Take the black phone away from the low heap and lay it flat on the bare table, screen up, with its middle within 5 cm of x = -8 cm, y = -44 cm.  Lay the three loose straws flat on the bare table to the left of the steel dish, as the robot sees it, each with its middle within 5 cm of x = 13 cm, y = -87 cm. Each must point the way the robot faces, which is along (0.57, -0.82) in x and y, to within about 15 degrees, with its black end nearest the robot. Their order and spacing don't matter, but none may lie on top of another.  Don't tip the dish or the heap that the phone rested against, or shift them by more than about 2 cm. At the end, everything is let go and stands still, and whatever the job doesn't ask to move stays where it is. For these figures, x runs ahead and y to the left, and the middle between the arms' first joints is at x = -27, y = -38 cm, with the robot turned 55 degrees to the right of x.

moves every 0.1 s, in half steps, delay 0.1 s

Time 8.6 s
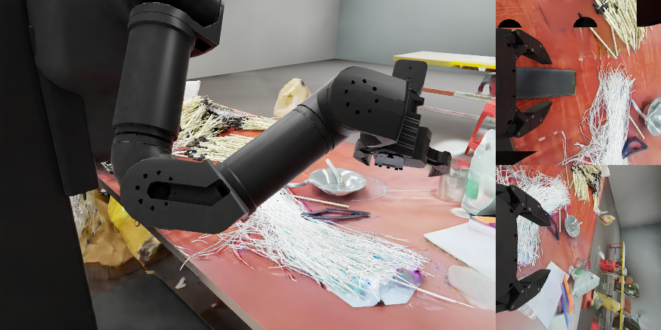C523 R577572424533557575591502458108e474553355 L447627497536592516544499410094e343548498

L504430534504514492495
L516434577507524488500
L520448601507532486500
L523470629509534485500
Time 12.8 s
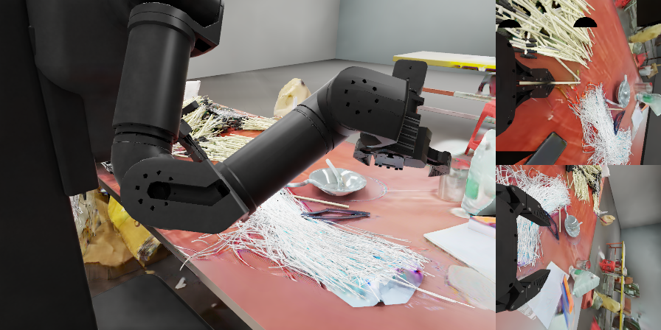C523 R577572424533557575591502458108e474553355 L465624551561578487481499402005e353535536

L550408501502482498496
L592416499502474496496
L624436503502466496496
L646460496500464494496
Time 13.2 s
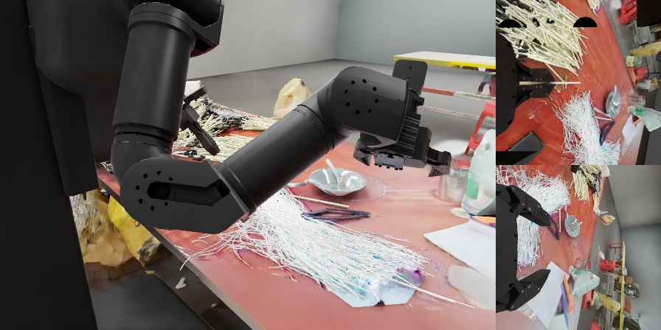C523 R577572424533557575591502458108e474553355 L476612551561579498498499400005e358538535

L652474500502464494496e647616448
L648486496500462496496e663600433
L646488496500462496496
L644490500500462498496
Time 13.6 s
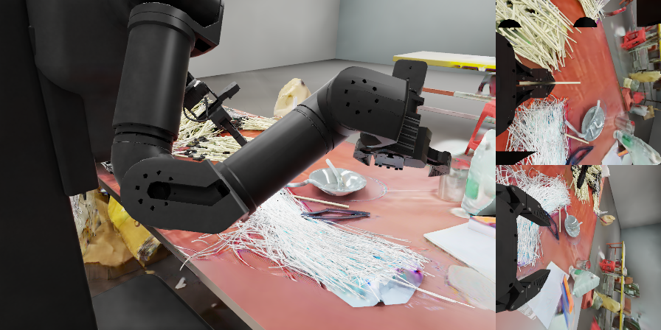C523 R577572424533557575591502458108e474553355 L508609551560578518529500404004e390560522

L642494498498462498496
L642500496498462498496
L640508498498460498496
L612540496498466498496
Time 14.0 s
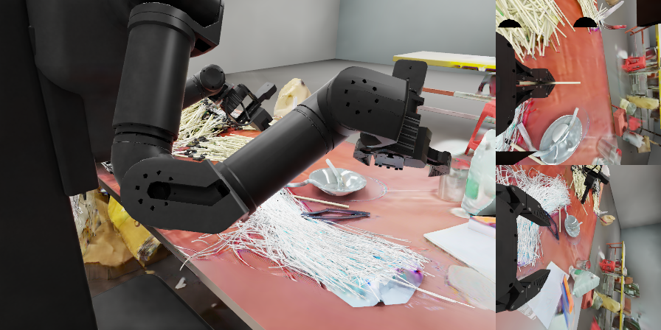C523 R577572424533557575591502458108e474553355 L532609551554578532551500414004e417563511

L584570501498474500496
L536578506500484504496
L513556509502492504496
L502538506
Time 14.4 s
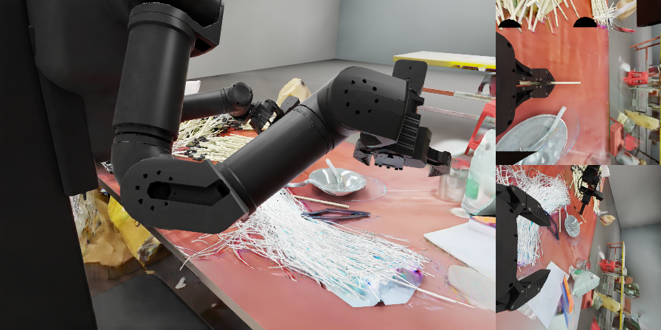C523 R577572424533557575591502458108e474553355 L547621550549578540564499423005e431557510

L500526506
L500510506e499496514
L500502506e497496514
L500498508
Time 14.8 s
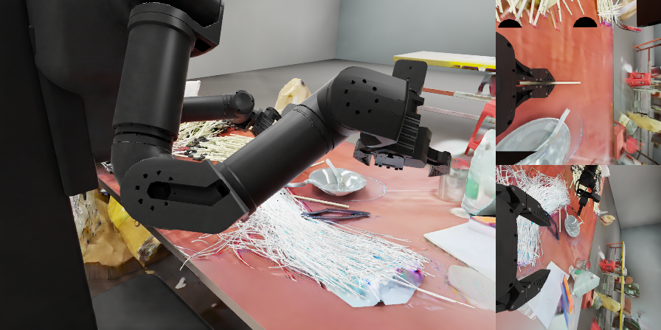C523 R577572424533557575591502458108e474553355 L547625550548578540565499424005e432556511

L502498504
L500498506
L500498506
L500498504
L500498504
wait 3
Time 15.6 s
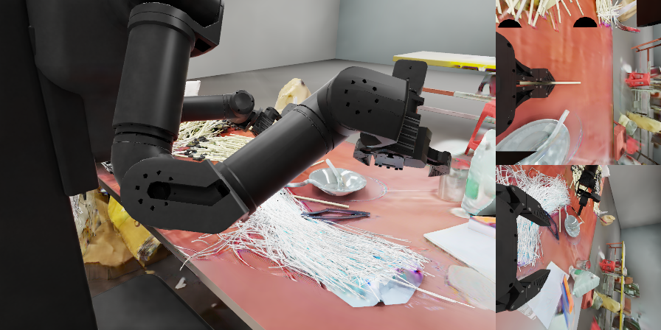C523 R577572424533557575591502458108e474553355 L547625550548578540565499424005e432556512

hold
L500498500500500500519
L500498500500500500519
L500498500500500498516
L502498498500500498507e497498510
Le499498510
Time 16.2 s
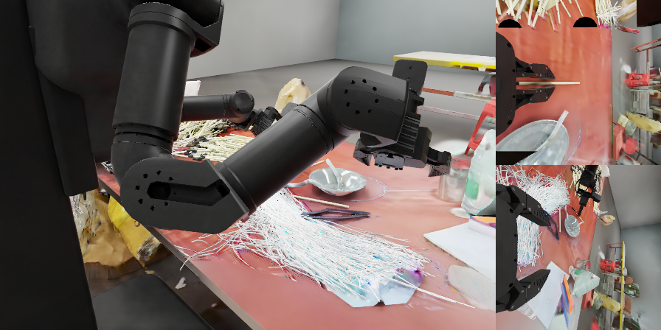C523 R577572424533557575591502458108e474553355 L547625551548578540566499424021e432556513

hold
hold
hold
hold
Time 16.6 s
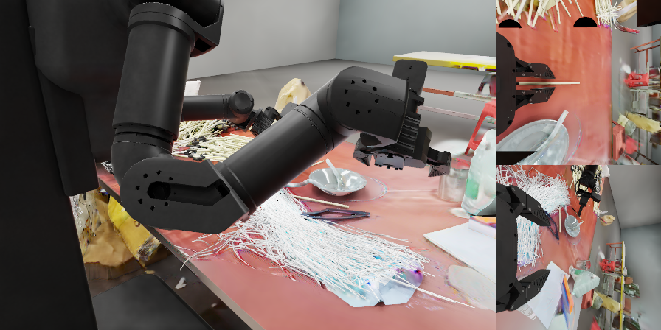C523 R577572424533557575591502458108e474553355 L547625551548577541565499424023e432556513

hold
hold
hold
hold
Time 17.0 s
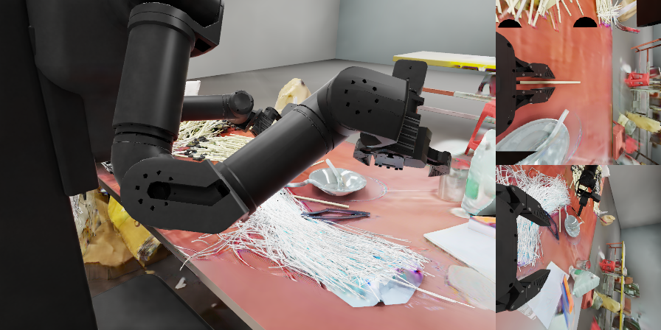C523 R577572424533557575591502458108e474553355 L547625550549578540565499424023e432556514

hold
L498482498500502502522
L498464494500506502522
L497428478502520498517
L490408463502530498507e459496550
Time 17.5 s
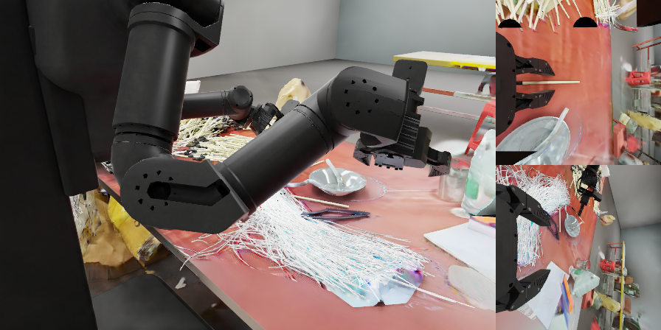C523 R577572424533557575591502458108e474553355 L546620549549578538562500422040e430555516

L476428431506546500500e449494561
L471452409510560501500
L466482392508566504500
L466494394508566502500
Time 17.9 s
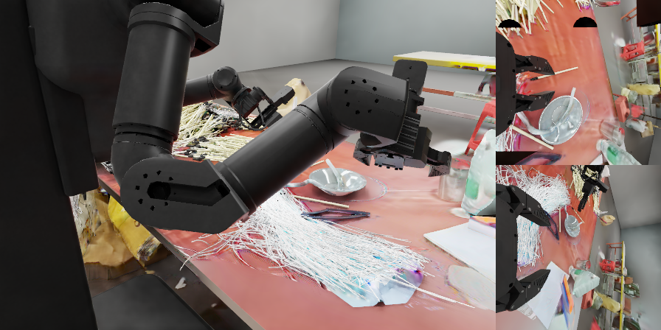C523 R577572424533557575591502458108e474553355 L541609535559578522532503405044e420554527

L462504396510566501500
L460504396510564499500
L462502398510562497500
L462504400510560497500
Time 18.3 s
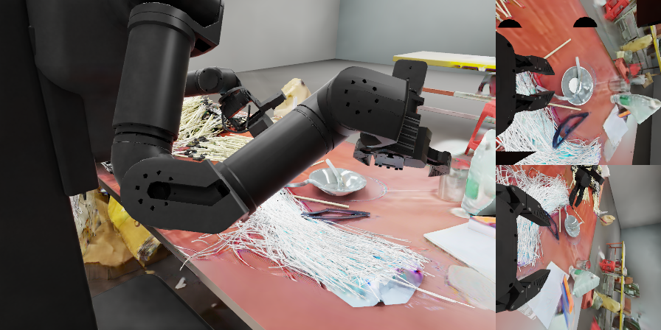C523 R577572424533557575591502458108e474553355 L534609514563577498486509401044e414549537

L470504424506546500500e495484518
L479502445504532500500e498492508
L490500472502516498500
L495500488
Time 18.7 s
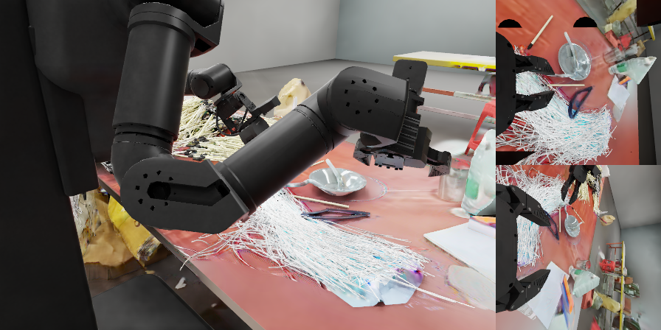C523 R577572424533557575591502458108e474553355 L529610500561577483459513410044e413546541

hold
L500498496
L500498496
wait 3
L510516497500500500473
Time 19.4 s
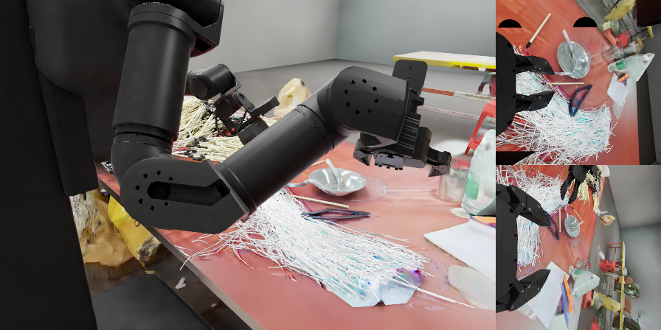C523 R577572424533557575591502458108e474553355 L529610500562577482458513410044e413546541

L518532493500500500473
L524554493500498502479
L526566493500498502492
L516560493
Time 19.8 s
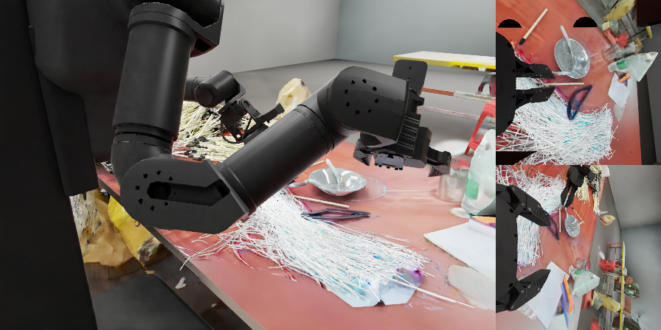C523 R577572424533557575591502458108e474553355 L533616498562576483458514410019e416547538

L506546498
L504532502
L502526500
L498516500
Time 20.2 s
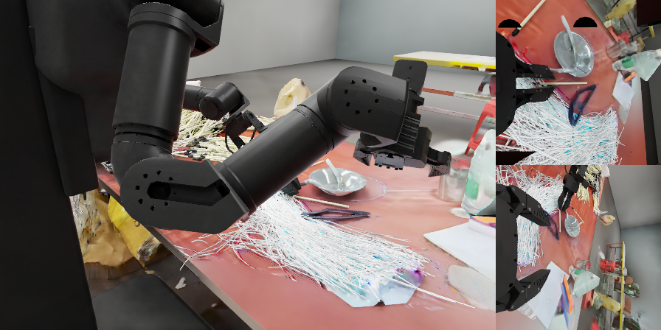C523 R577572424533557575591502458108e474553355 L536623498562577483458514410018e419549535

L498510498
L498506500
L498504500
L498504500
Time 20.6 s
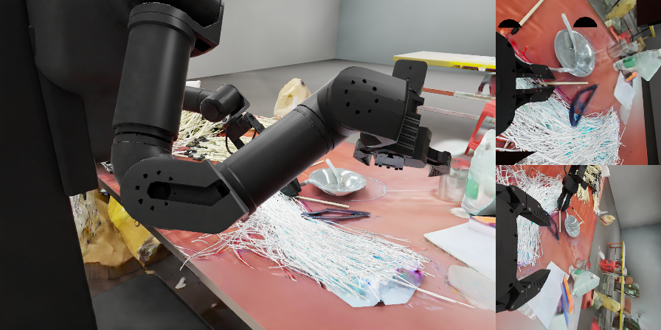C523 R577572424533557575591502458108e474553355 L536625498562577483458514410018e419549534

L498504500
L498504500
hold
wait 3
L500500498500500500482
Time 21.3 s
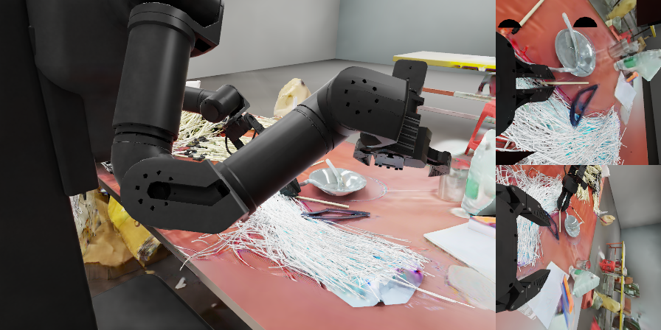C523 R577572424533557575591502458108e474553355 L536625498562577483458513410018e419549534

L500502500500500500482
L500502500500500500488
hold
hold
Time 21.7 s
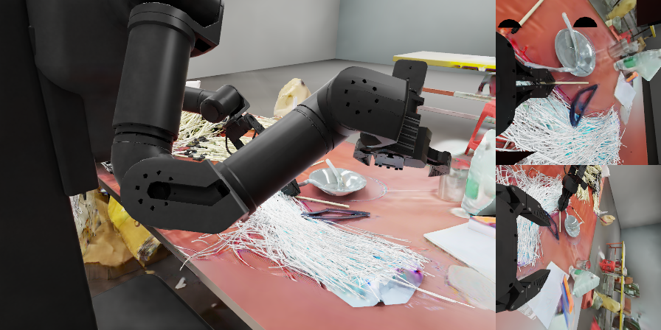C523 R577572424533557575591502458108e474553355 L536625498562577483458513410004e419550534

hold
L510488493498500496496
L521474487496500492496
L527452484493498490496
L527436486494498492496
L517410515494484496496
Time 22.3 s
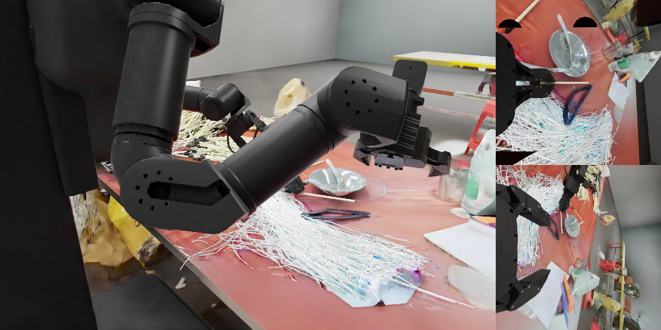C523 R577572424533557575591502458108e474553355 L539619495565574480459511409004e419549534

L510390543494472498496
L506414580494456498496
L500456600492444500496e474542461
L490492609492438502496e475552443
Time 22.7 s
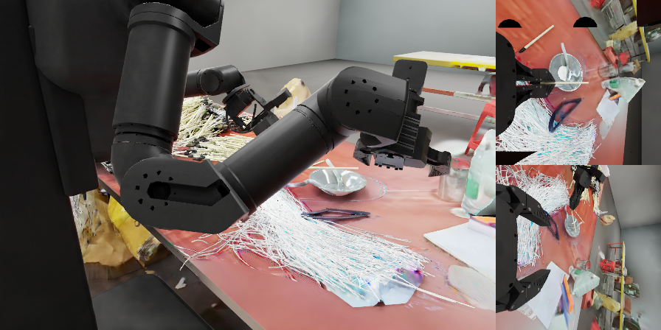C523 R577572424533557575591502458108e474553355 L540604507568573494483509402004e417550533

L492498607490436501496
L490506611492438500496
L490508613492438500496
L490522611492438500496
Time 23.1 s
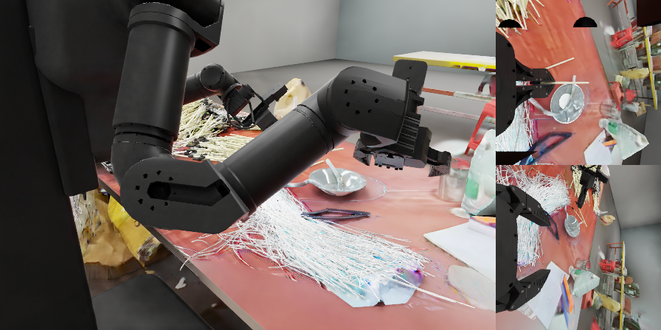C523 R577572424533557575591502458108e474553355 L538604530564574521527504404004e415559522

L492532609490438499496
L490566581492452502496
L493590552494466504496
L493582522494482504496e510496501
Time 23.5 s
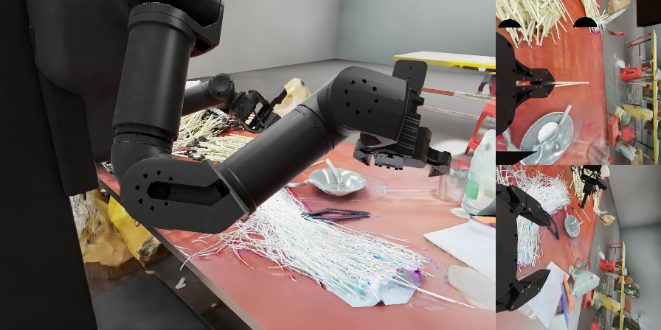C523 R577572424533557575591502458108e474553355 L537613549552576540561500421004e419562514

L496560506496494502496e503494514
L499532510
L502522504
L502510504
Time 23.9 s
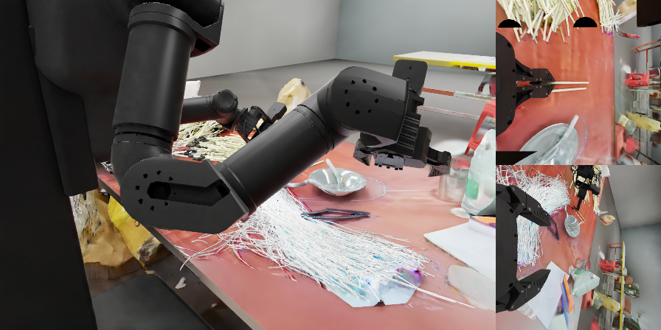C523 R577572424533557575591502458108e474553355 L536624550549577541565499424004e420561514

L502500504e505494510
Le503494512
L500498506
L500500504
